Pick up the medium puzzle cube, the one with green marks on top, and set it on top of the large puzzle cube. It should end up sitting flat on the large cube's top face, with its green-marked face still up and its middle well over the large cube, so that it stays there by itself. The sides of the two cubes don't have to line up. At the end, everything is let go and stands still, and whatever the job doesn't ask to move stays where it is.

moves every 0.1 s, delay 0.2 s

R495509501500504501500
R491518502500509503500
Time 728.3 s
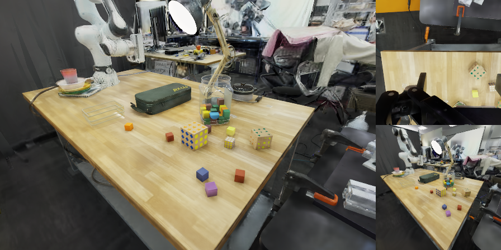C529 R595492381519598506432518429087e647424277

R482535504500513504500
R474548505500515505500
R467563507499516505500
R463573508499516505500
R460578508499516504500
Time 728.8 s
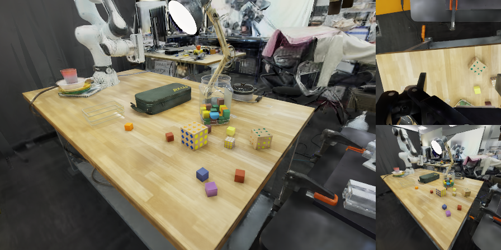C529 R589503383515599505423515438087e644421281

R460580508499516504500
R460581508498517504500
R461582508498517504500
R463584508498517504500
R464586507498516504500
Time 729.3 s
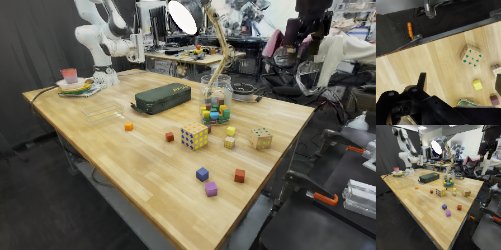C529 R575532386509600503412509453087e631411298

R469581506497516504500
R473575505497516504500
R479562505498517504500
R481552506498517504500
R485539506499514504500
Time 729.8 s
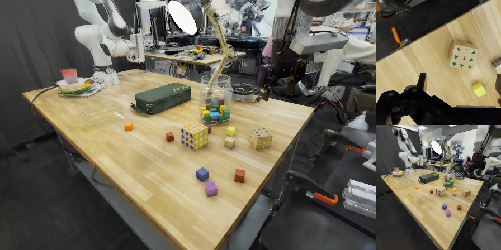C529 R566559387504600501405504470087e611407323

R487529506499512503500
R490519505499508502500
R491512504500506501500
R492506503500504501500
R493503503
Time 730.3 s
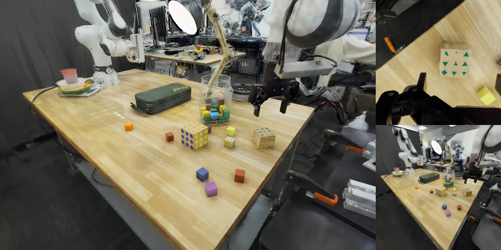C529 R564570388501600500402501482087e601411337

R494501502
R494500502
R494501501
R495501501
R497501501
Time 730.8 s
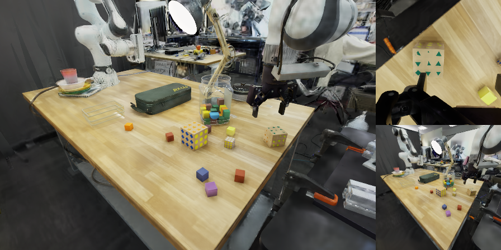C529 R563571388501600500401501484087e600411338

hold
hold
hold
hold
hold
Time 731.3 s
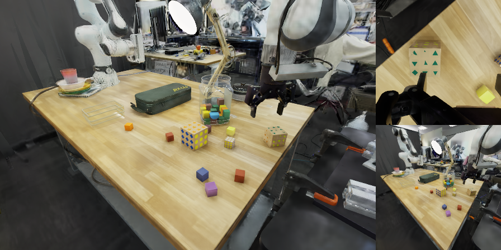C529 R562571388500600500401500485087e600412340

R510501501
R519503503
R531511504
R541518505
R539519504
R530526502
R519529501
R512530500
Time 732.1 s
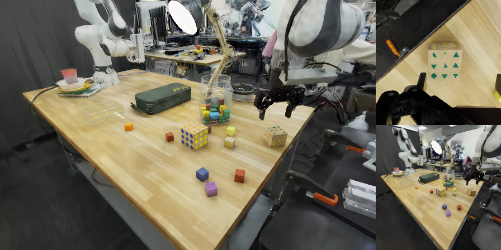C529 R572576390500600500401500487087e599414345

R510529500
R508521502
R507517504
R505514505
R505512505
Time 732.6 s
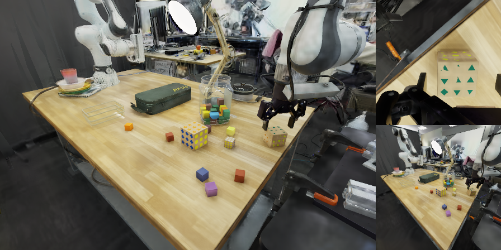C529 R574585389500600500401500487087e595419354

R505512504
R505509504
R506509504
R506509504
R506507504
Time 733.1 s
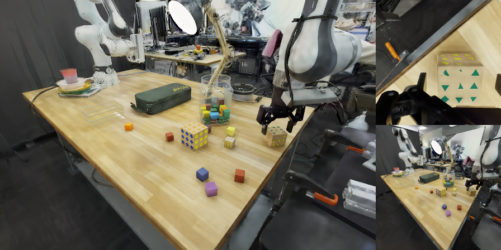C529 R574589389500600499401500487087e593422358

R506506504
R506505504
R506503504
R506502504
R506500504
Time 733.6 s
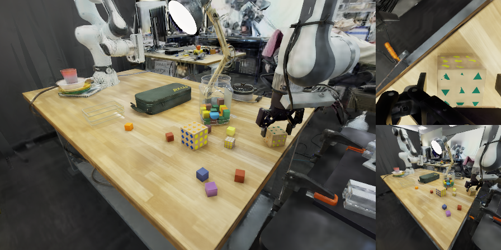C529 R574591389500600499401500487087e592424360

R506500504
R505500503
R504500502
hold
hold
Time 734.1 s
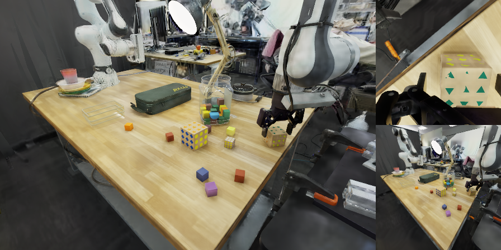C529 R575592390500600500401500485087e592424361

hold
hold
hold
R500500499500501500460
R499499499500501500460
R499499499500501500460
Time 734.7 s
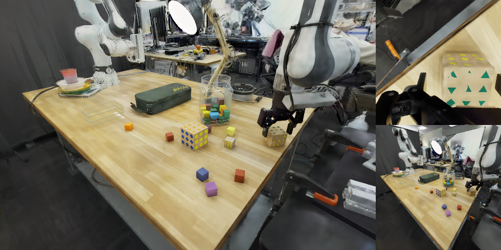C529 R576592390500600500401500485084e592424361

R499499499500500500460
R499499499500500500460
R499499499500500500460
R499499499500500500460
R499499499500500500460
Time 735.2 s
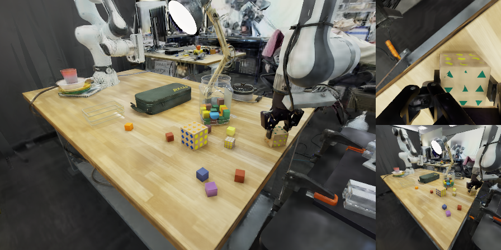C529 R576592390500600500401500485054e592424361

R499499499500500500460
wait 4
R499490499
R499481499
R500463499
R501447497
R496429497
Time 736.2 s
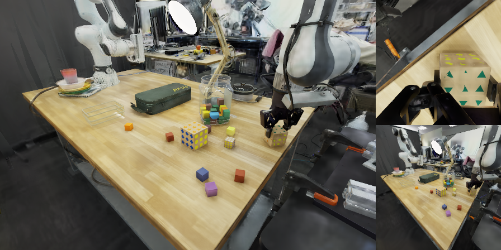C529 R575589391500600501401500485054e594421356

R490417496
R471421495
R456430493
R440452492
R429472495
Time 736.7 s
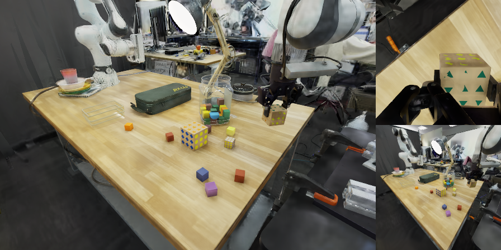C529 R565564392499600501401499484054e603410337

R424488499498502499490
R421498502498502498490
R420505505497502498490
R419509507497502497490
R420514509497502496490
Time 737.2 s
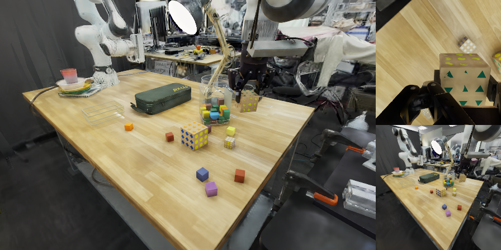C529 R538556389497600502401497484054e600410332

R419518511498502496490
R432520512499502496490
R445521512499501496490
R463519512499501496490
R476516512499501496490
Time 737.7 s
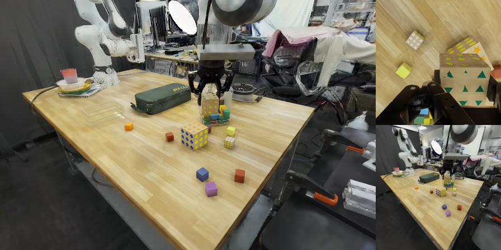C529 R510560389496600500401497484054e587416341

R486511511500501496490
R493507510500501496490
R497504508500501496490
R500503508501501496490
R502502507501501496490
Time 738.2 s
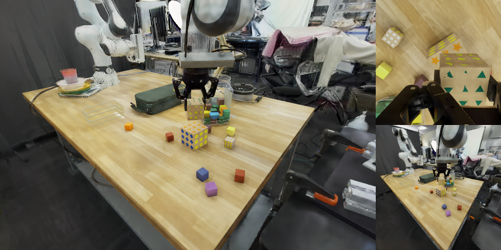C529 R503563390497600499401497485054e581421345

R503503507501501496490
R503503507500501496490
R502502507
R502502506
R502501505
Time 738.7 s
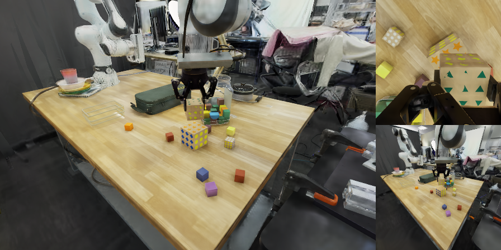C529 R503564391499600499401499485054e580421346

R502501503
hold
hold
hold
hold
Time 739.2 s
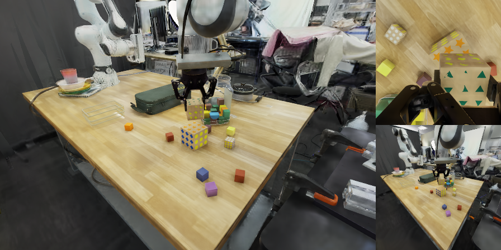C529 R503564393501600499401500486054e579422347

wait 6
R500507499
R500514499
R500516499
R499519500
R497519502
R495518503
R494516504502500502490
